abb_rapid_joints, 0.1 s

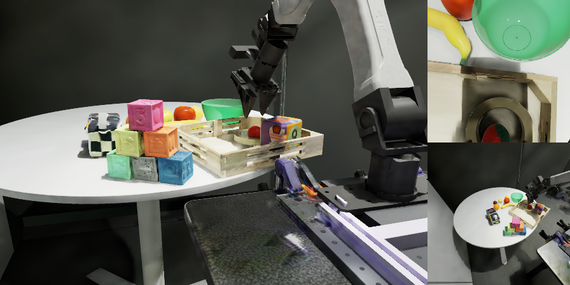R joints 0 121 89 -28 -13 -19, 482 26 85, 49 22 -85, 40 -92 -1, 60. Camera -369 356 278, 93 -23 -29, -24 -97 0
MoveAbsJ [0.4,121.5,89.5,-28.1,-12.7,-19.3], vmax, fine, tool0;
g_MoveTo 60.2;

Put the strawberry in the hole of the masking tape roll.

MoveAbsJ [0.3,112.5,92.7,-38.7,-12.6,-19.5], vmax, fine, tool0;
g_MoveTo 73.9;
